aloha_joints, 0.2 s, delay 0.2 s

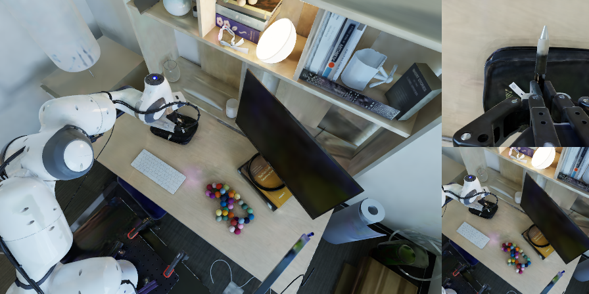R joints 53 44 -29 -98 28 138 -11, 597 314 96, 2 0 -100, -35 94 0, 9. Camera 282 -257 1076, 35 29 -89, 64 -76 0
[0.930, 0.773, -0.499, -1.715, 0.488, 2.401, -0.188, 0.10]

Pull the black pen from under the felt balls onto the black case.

[0.888, 0.952, -0.468, -1.447, 0.497, 2.299, -0.080, 0.00]
